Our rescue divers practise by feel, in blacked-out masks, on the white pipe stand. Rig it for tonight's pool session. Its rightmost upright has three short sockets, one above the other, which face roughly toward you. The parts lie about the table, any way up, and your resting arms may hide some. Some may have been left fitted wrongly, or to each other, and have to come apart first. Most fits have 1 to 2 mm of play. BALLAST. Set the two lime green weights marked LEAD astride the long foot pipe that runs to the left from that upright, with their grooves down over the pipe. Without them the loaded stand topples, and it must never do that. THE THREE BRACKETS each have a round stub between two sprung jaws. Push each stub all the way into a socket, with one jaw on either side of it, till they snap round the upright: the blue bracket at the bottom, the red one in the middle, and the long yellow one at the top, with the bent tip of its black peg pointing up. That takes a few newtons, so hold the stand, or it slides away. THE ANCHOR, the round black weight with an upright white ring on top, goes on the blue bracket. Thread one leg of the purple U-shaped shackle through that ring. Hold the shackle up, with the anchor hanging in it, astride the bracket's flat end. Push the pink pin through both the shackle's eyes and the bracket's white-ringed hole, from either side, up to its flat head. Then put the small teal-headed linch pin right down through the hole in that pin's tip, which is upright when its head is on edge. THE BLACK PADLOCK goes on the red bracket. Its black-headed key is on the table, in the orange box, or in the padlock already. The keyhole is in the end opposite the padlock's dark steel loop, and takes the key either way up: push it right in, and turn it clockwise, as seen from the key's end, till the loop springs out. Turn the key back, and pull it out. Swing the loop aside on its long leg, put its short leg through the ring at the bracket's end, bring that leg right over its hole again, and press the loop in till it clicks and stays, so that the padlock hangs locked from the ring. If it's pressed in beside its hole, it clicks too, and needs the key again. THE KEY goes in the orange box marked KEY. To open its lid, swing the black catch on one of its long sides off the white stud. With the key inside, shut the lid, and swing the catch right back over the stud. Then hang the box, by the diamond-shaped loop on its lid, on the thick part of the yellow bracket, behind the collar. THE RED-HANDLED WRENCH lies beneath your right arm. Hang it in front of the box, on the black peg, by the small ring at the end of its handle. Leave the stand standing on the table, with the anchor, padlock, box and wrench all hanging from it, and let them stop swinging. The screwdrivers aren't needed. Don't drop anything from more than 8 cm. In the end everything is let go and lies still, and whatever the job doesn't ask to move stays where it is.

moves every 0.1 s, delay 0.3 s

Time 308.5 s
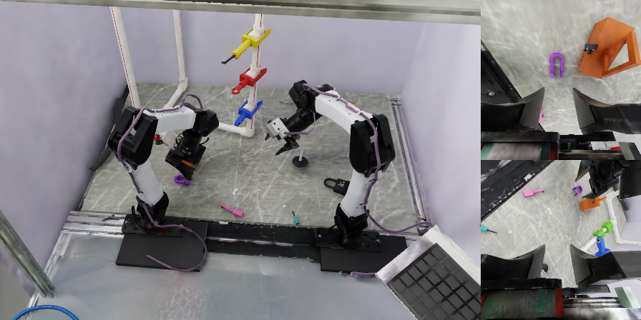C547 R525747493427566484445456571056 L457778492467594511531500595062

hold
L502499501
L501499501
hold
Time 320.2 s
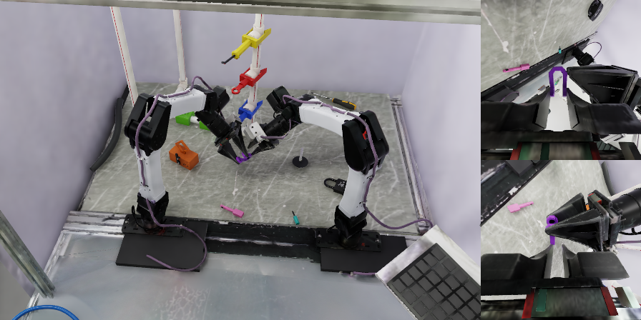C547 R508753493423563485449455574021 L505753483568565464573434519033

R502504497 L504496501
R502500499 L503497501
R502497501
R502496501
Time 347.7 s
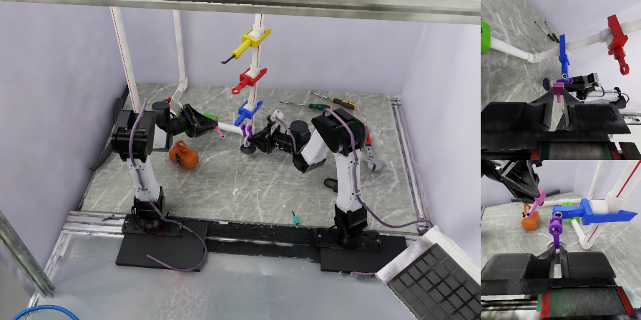C547 R509765521415504552552499585010 L480751530580510560528406479019

R500502499 L485478530494476479490
R500502499 L485480530494476479490
L488493523496481483490
L490502517499485488490
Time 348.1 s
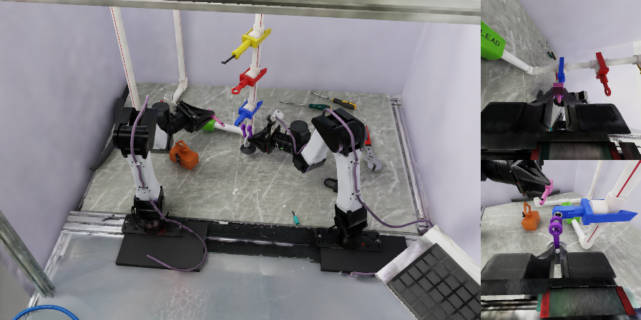C547 R509765521415504552552500585010 L476748538567505574516402493019

L492506510502490492490
L493505505504492494490
L495498502506494495490
L499491500507496496490
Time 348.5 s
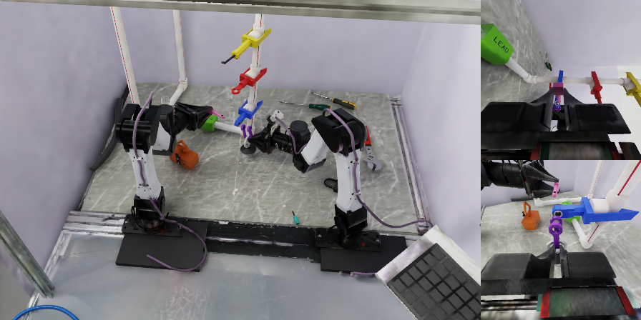C547 R509765521415504552552500586010 L474752544556506583506400503019

L502487497508497496490
L504486496507497497490
L505488495506497497490
L505490495505497497490
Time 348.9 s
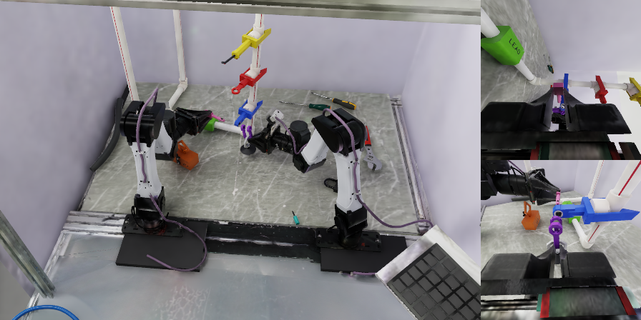C547 R509765521414504552552500586010 L474755545554505584504400503019

L502489496505497497490
L499489497505497497490
L497489499505497497490
L496489499505497497490
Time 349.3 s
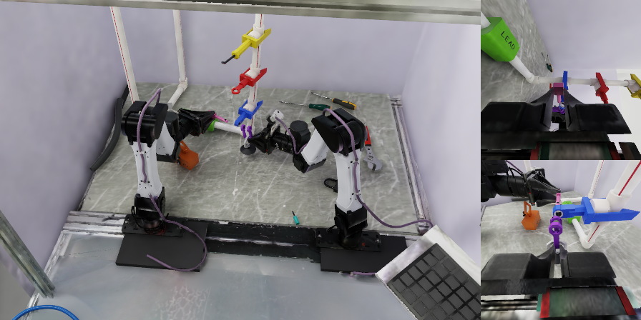C547 R509765521414504552552500586010 L477755543555504583504400502019

L497490499504497497490
L497490499504497498490
L498491499504498498490
L498491500504498498490
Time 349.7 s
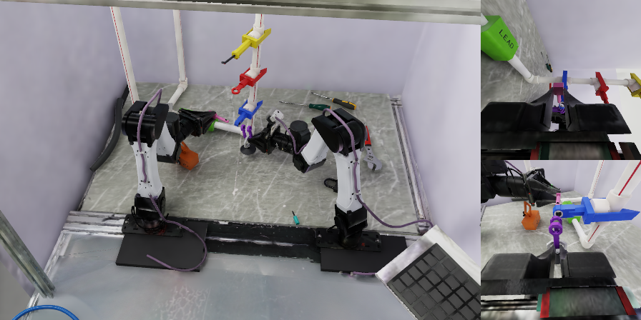C547 R509765521414504552552500586010 L477755543554503584503400501019

L499492500503499499490
L499496500
hold
hold
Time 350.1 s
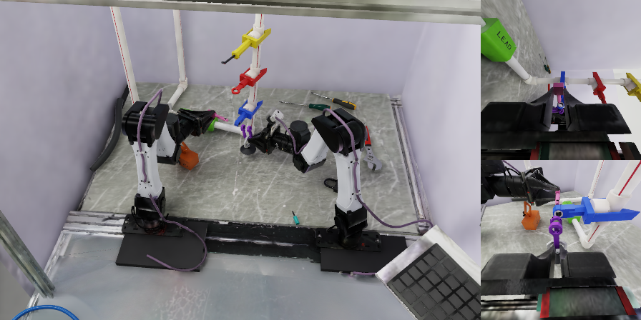C547 R509765521414504552552500586010 L476753543552499585501400498019

hold
R498500501
R497500503
R495500504501501501491
R493500505
R492497507
R491492510503501503491
R489488511504501504491
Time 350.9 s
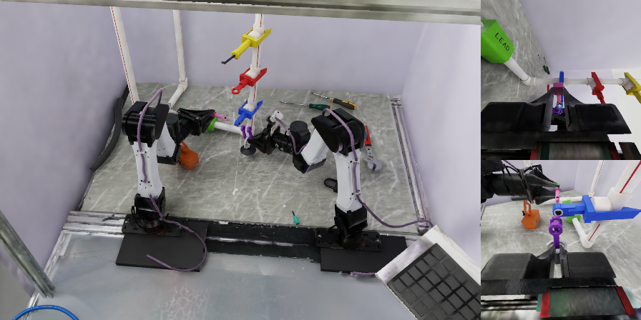C547 R509767521414506551552501586010 L476753543552499585501400498019

R488487511505501505491
R488487510504501505491
R487486509505501505491
R487485510505500505491
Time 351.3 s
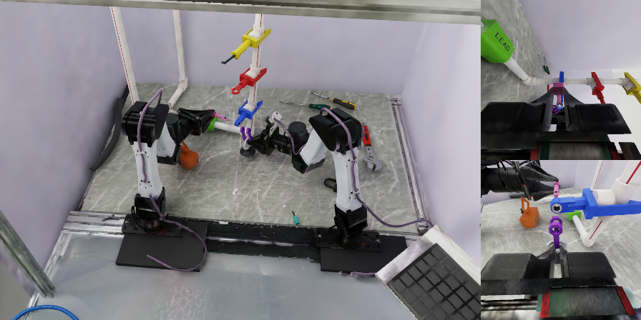C547 R508769522414506551552501586010 L476753543552499585501400498019

R486484510505501505491
R488485509505501504491
R490485506504501504491
R492485505504501504491
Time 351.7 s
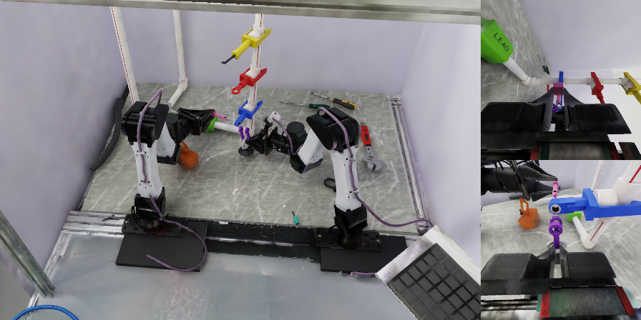C547 R507769524414505551551502586010 L476752543552499585501400498019

R493486505504501504491
R493486505504501504491
R493486505504501503491
R494487505503501503491
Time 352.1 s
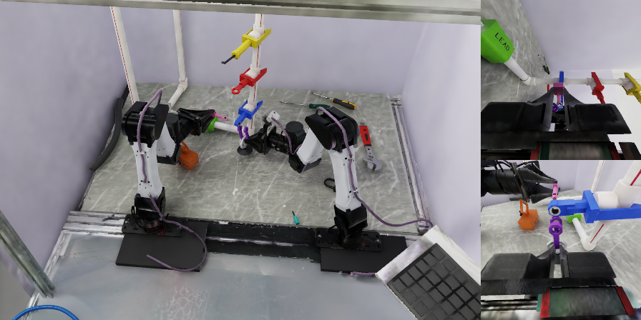C547 R506769524414504551551502586010 L476753543552499585501400498019

R496490503503501502491
R498492503
R498493503
R499493502
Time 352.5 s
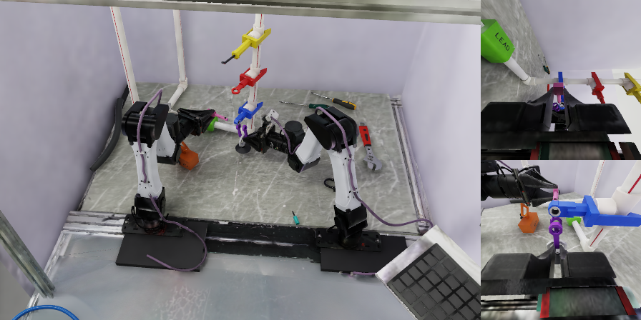C547 R505768524414502552552501586010 L476753543552499585501400498019

R499493502
R500493502
R500493501
R500493501
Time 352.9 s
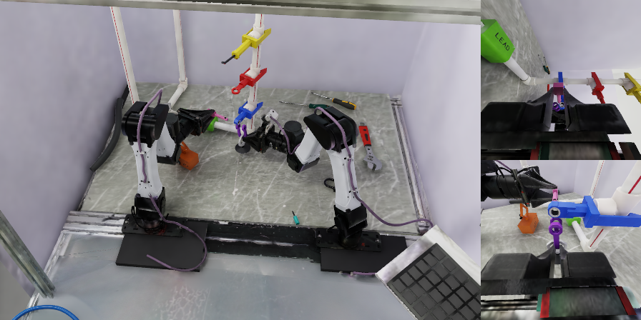C547 R504767525415502552552501585010 L476753543552499585501400498019

R499493501
R499493501
R500494501
R500494501
R500494501
R500494501
R500494501
R500494501
R503495498
R507497495501501501491
R509498491
R512500487501501500491
R508499481496501503491
R503498476491500507491
R496496474484500512491
R491495473480500515491
R489500472475500516491
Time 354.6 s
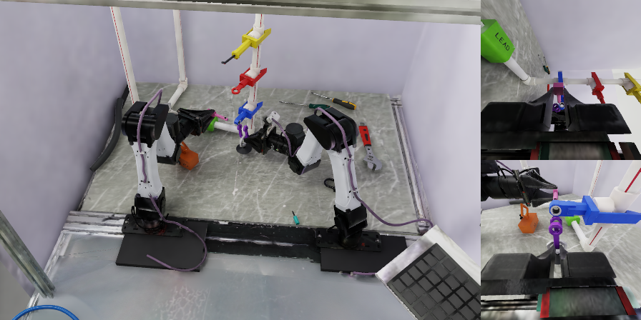C547 R506767523416500554554503584010 L476753543552499585501400498019

R491512473470501515491
R494518477467501514491
R495517481467502515491
R497514484469502516491
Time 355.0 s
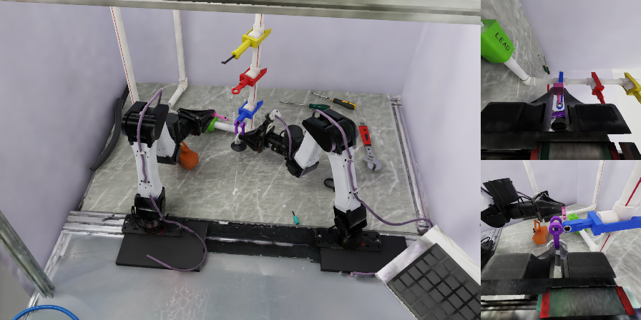C547 R500759517416490553550521584010 L476753543552499585501400498019

R497512486470502517491
R497511486471502517491
R497510486472502518491
R496509486473502518491
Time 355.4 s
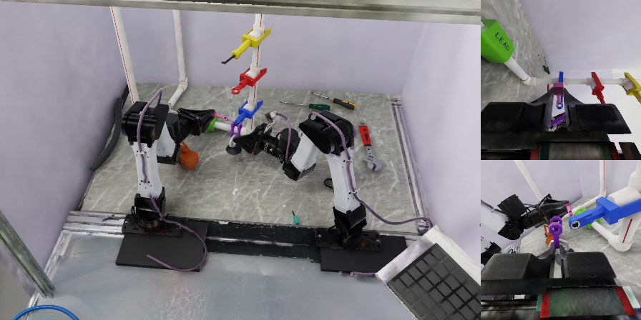C547 R496759514418490556545549575010 L476753543552499585501400498019

R496508487473502519491
R496507491475502518491
R497506495479502517491
R499505497484502514491
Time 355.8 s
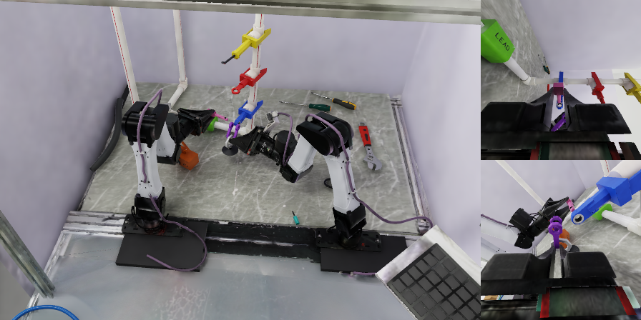C547 R493758511420491560537572559010 L476753543552499585501400498019

R500504501489502510491
R501502504494501507491
R501502506497501505491
R502505505498501503491
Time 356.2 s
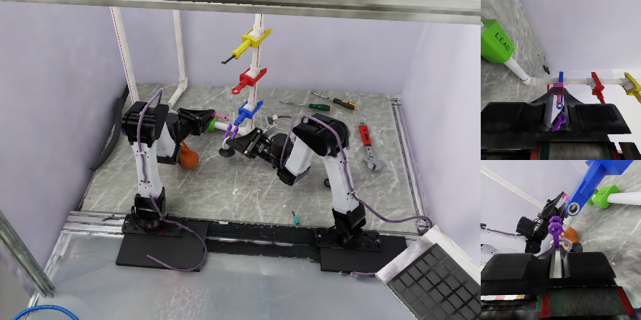C547 R491759510423493563529585544010 L476753543552499585501400498019

R504510503
R506512501
R506512501
R506512500
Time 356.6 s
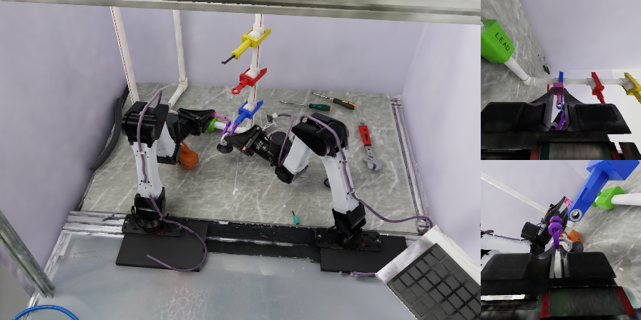C547 R489756512423490564525586544010 L476753543552499585501400498019

R506512500
R506512500
R505510500
R504504498
R504498498
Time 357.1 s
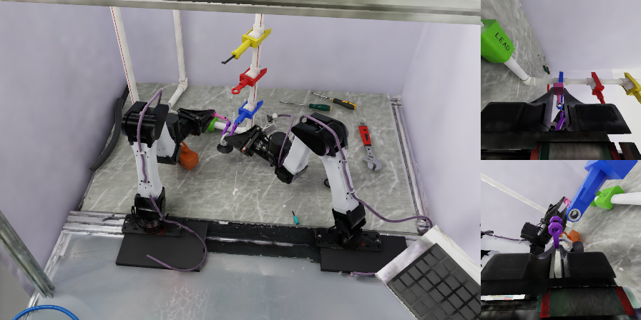C547 R489758512423492564526587542010 L476753543552499585501400498019

R504496498
R504495498
R503494498503500502491
R501492499503499502491
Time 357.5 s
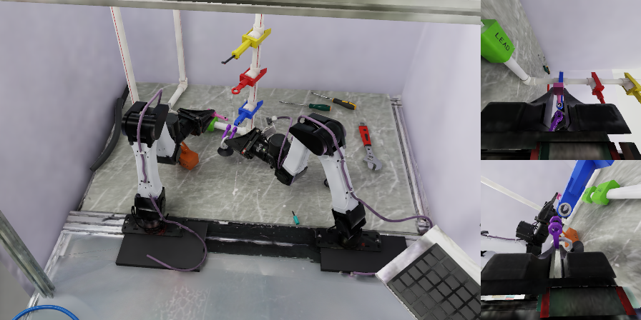C547 R490761512423494564527588540010 L476753543552499585501400498019

R500490499504499503491
R500489499504499503491
R499489499504499503491
R499489499504499503491
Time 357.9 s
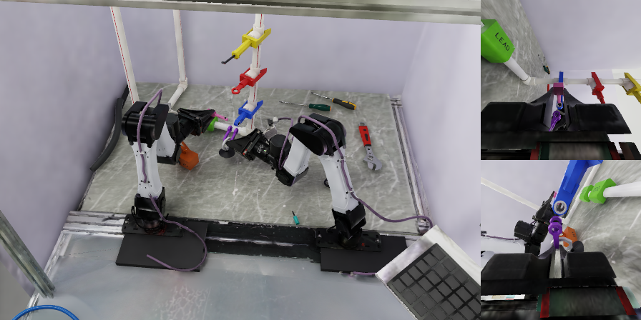C547 R491762512424495565528588539010 L476753543552499585501400498019

R499489499504499503491
R500488501500500502491 L502500500
R501486503496501502491 L504500499500501499490
R502486505495501501491 L505501499
R503486507493501500491 L506501499499501498490
R504492509493501499491 L506502499
R504501510492501497491 L506502499499501497490
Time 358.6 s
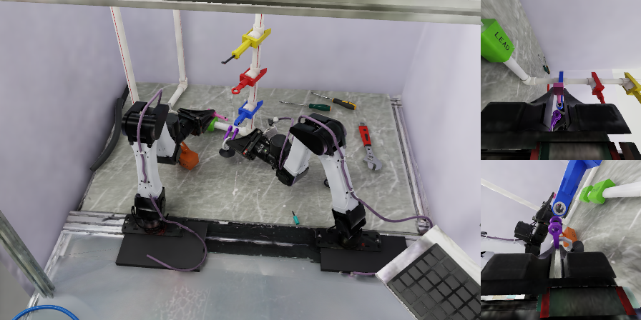C547 R491760512424494565526589538010 L477753543553499585501400498019

R501511508491500495491 L504502500
R500513508491499494491 L502503501
R499513508492498494491 L501504501
R499513509492499494491 L500505501
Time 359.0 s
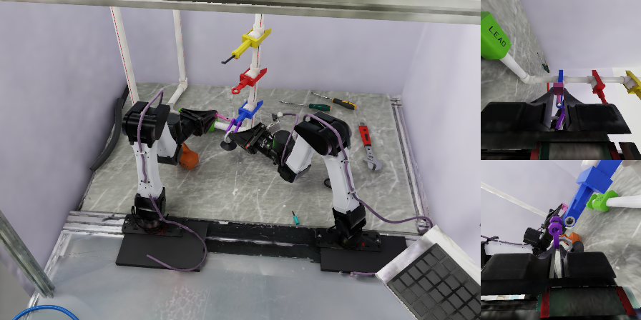C547 R493755515426490566523589539010 L479752542554498584501400498019

R500513511492500494491 L500505501
R500514511491500493491 L501505501
R499515510491499493491 L501505501
R498516508491499493491 L501502501
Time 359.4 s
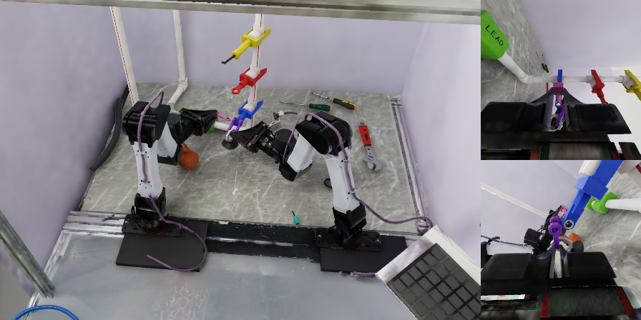C547 R494754516425490566523589540010 L479752542554498584500400497019

R497517507491500493491
R495517504491499493491
R495517503491499493491
R495517504490499493491
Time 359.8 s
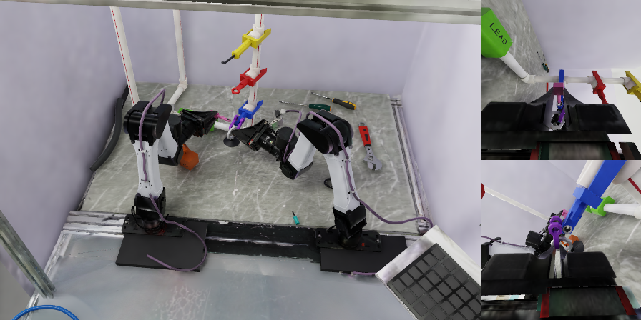C547 R496754518426489566523589540010 L479753542554499584499400499019

R495517503491499493491
R497517502491499494491
R498518500491500494491
R499517499492500495491
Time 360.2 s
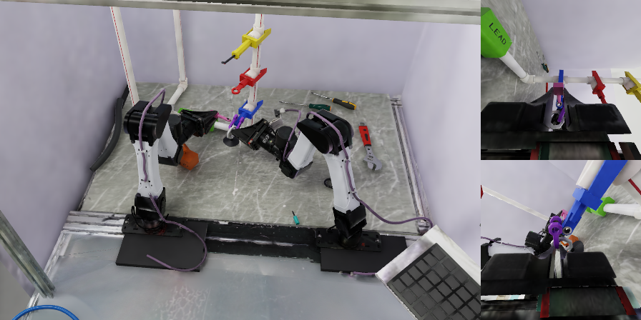C547 R495754518425490566523589539010 L479753542554499584499400499019

R500516500493500495491
R501516501494500496491
R501516501494500496491
R500512499496500497491
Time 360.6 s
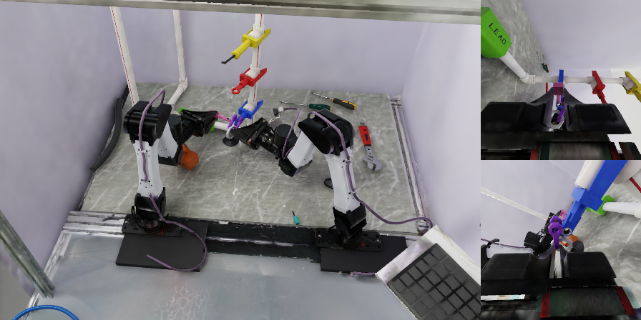C547 R494754519425493566525589537010 L479753542554499584499400499019

R500506499
hold
hold
hold
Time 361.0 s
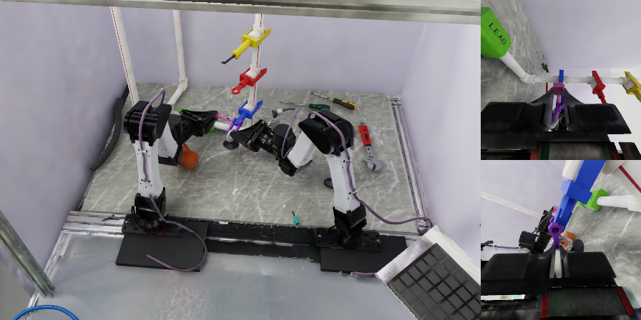C547 R494758518425500566528590533010 L479753542554499584499400499019

hold
R500502500501499501491
R500503499502499502491
R500504499502498503491
R500505499502497503491
R500505499502497503491
R501503500502498502491
hold
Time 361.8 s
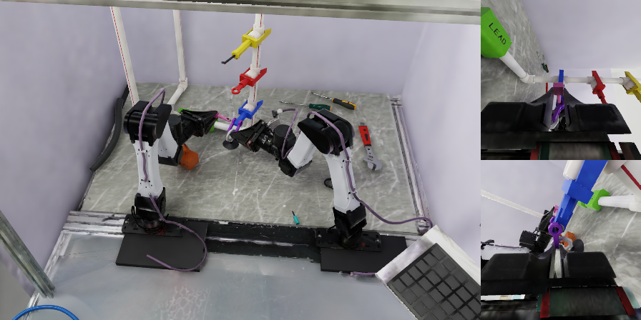C547 R494759518424498565526590534010 L479753542554499584499400499019

hold
hold
hold
hold
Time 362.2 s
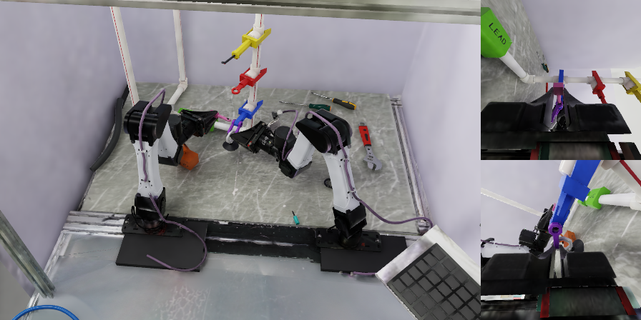C547 R494759518423496564525590535010 L479753542554499584499400499019

hold
hold
hold
L501499498501499502490
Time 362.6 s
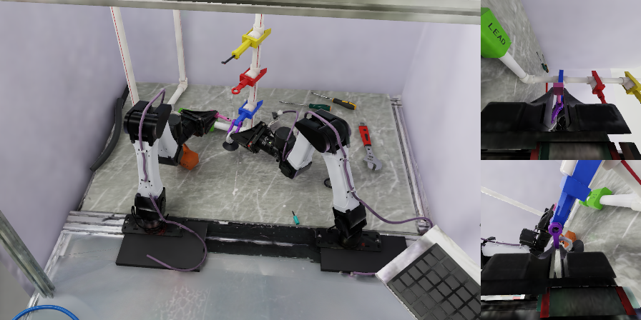C547 R494759518423495563524590536010 L479753542554498584499400499019

L503498497502499504490
L504497496503498505490
L504496495504498506490
L505496494504498505490
L506498492503498504490
